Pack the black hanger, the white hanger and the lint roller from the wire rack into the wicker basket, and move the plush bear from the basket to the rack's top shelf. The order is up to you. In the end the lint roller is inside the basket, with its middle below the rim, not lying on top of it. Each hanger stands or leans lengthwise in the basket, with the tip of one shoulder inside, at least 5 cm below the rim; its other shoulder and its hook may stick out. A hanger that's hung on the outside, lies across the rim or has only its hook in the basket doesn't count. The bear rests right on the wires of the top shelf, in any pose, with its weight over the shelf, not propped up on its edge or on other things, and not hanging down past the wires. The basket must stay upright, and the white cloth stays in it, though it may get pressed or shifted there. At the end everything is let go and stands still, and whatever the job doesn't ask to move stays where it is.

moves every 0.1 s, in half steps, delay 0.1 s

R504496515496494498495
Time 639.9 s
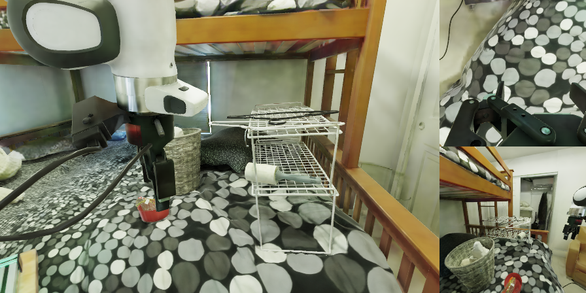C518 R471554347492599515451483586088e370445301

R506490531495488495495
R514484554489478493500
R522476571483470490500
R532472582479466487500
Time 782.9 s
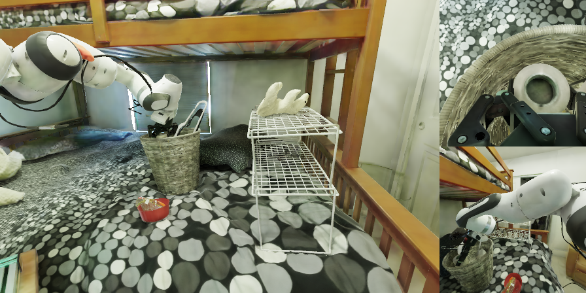C518 R426576524467584542583505555063e396495391

hold
hold
hold
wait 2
R500498500500502500520
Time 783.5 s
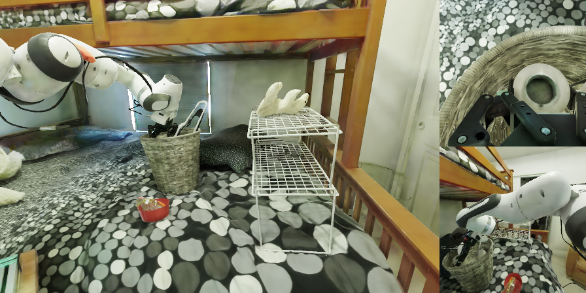C518 R426577524467584543583505555063e396495392

R500498500500502500520
R500498500500502500520
R500500500500500500514
R500500500500500500505
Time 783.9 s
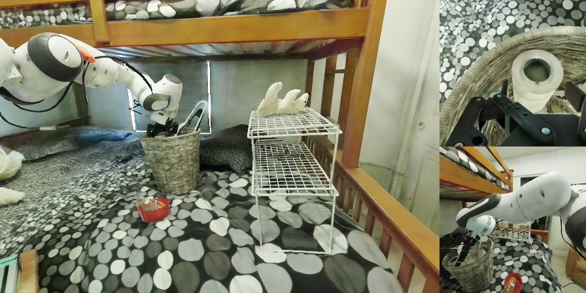C518 R426576524467584543583505555083e396495392

R502500498
R502500498
R502500498
R500500498
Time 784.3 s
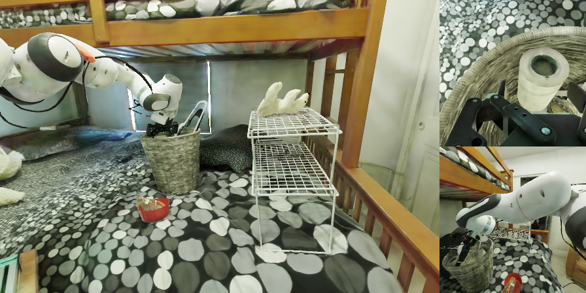C518 R426576524467584543584505555083e397495391

R500500498
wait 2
R505488495
R507474489
R514456482
R517438474
R519424462
R518418448
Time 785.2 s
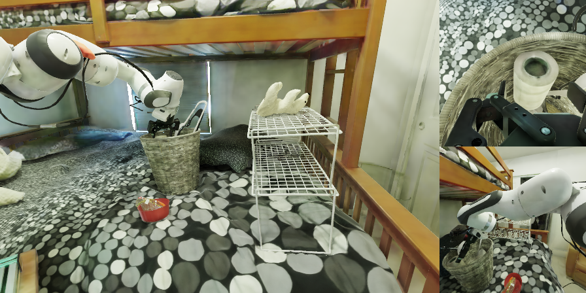C518 R429569525468583546584503554083e397492390

R512410429494498499500
R506404414492496501500
R494402399492496501500
R483400387492496501500
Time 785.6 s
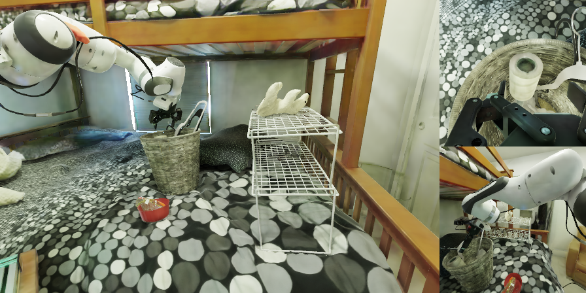C518 R433555520469583547585502553083e397482385

R472408384492496503500
R462418383492494503500
R465448403492494503500
R473478424492494503500
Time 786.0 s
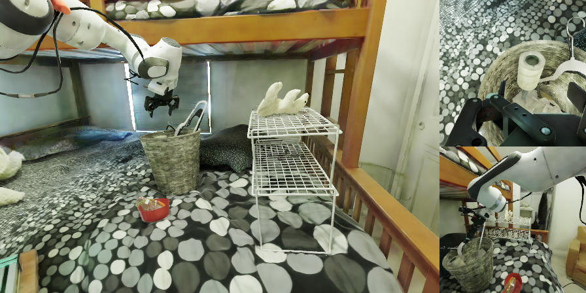C518 R431541510469583547585502553083e394471377

R481500443492496503500
R489512454492496501500
R492514463492496499500
R494510467492496499500
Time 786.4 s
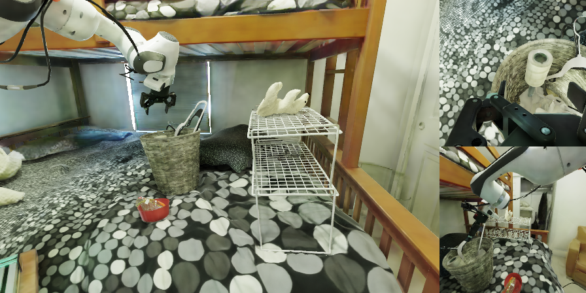C518 R429541506468583545585504553083e393466373

R493502473494496499500
R494496481
R497494490
R500496496
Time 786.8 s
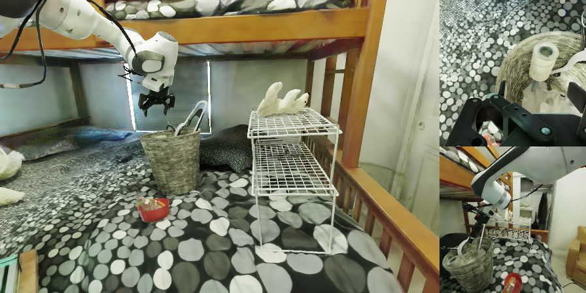C518 R428541503467584543584505554083e392465372

hold
R502502502
R502504504
R502502504
R502502504
R502502504
R502502504
R502502504
R502502504
R502502504
R502502504
R502502504
R502502504
R502502504
R502500504
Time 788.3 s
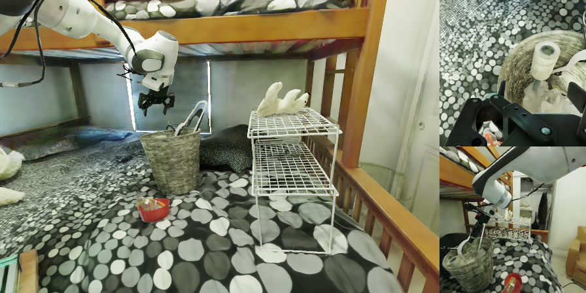C518 R429541502467584542584505555083e392464372

R502498504
R501498506
R502498504
R502498504
hold
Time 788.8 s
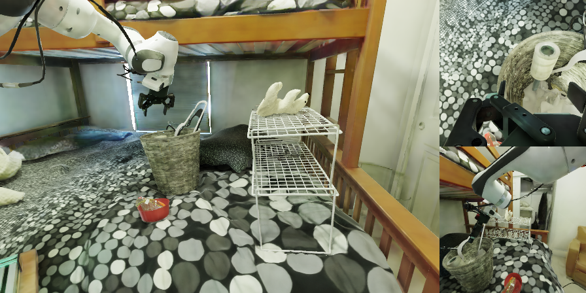C518 R428541503467584542584505555083e392465372

hold
hold
hold
hold
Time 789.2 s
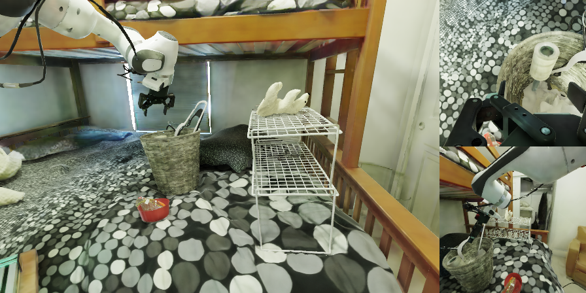C518 R429541503467584543584505555083e392465372

hold
hold
hold
hold
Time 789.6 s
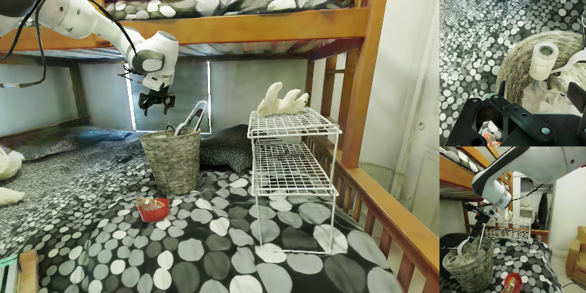C518 R429541503467584543584505555083e392465372

hold
hold
hold
hold
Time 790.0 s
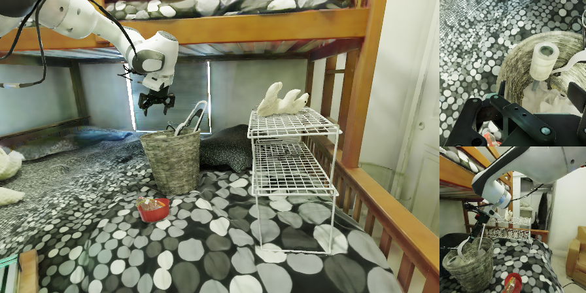C518 R429541503467584543584505555083e392465372

done
